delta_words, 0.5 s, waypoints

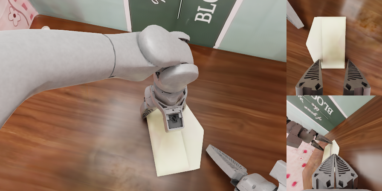R 194 706 84, -59 43 69, 67 74 12, 0. L 57 726 201, 0 100 0, -99 0 -17, 109. Camera 745, 0 94 33, 100 0 0

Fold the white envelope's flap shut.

R right 1 down 1 tipaway 0 L up 3 away 1 tipaway 1 tipright 4 close 33
